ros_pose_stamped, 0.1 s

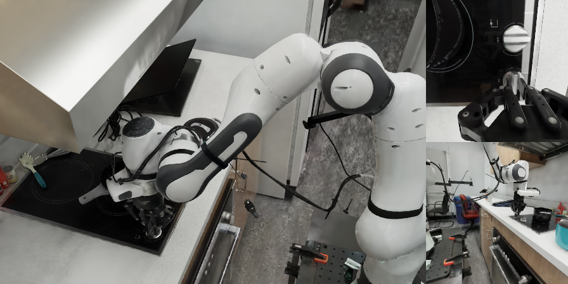R 578 37 217, -1 0 -100, -100 3 1, 20. Camera 195 696 1176, 24 -71 -66, -95 -31 0
pose: {position: {x: 0.5779, y: 0.0370, z: 0.2172}, orientation: {x: 0.698, y: -0.716, z: -0.002, w: 0.002}}
gripper: {position: 0.0196}

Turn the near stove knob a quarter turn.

pose: {position: {x: 0.5799, y: 0.0341, z: 0.2165}, orientation: {x: 0.697, y: -0.717, z: -0.001, w: 0.001}}
gripper: {position: 0.0052}
